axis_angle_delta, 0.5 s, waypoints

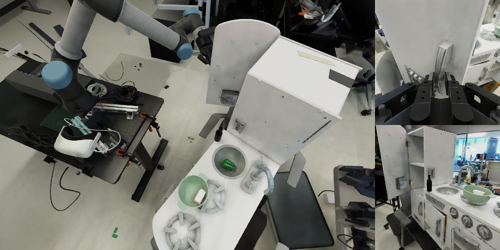R 612 399 169, 71 -53 -47, -60 -80 0, 17. Camera 782 -325 802, -21 47 -86, 91 41 0

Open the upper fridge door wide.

position: -0.3 1.4 0.1; rotation: -0.07 -0.10 -0.99 1.7; gripper: 0.0
